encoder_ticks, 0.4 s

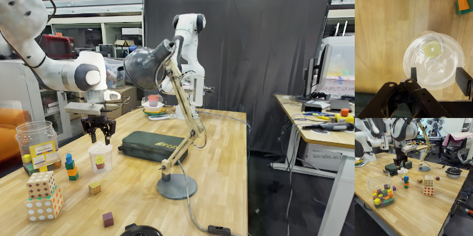R joints 12 43 2 -93 -2 137 -1, 670 168 126, 0 0 -100, -25 97 0, 57. Camera 145 -471 479, 83 46 -31, 49 -87 2
2186,2541,2076,993,2026,3604,2039,57

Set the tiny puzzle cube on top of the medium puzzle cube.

2175,2431,2063,848,2043,3636,2092,56
